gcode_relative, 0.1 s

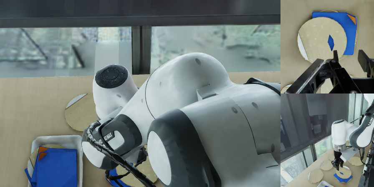R 515 243 99, -2 0 -100, 23 97 -1, 40. Camera -10 190 1211, 53 0 -85, -1 -100 0

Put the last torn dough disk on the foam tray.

G91 G1 X-0.6 Y-10.5 Z-1.3 A0.0 B0.0 C1.7 S40.3
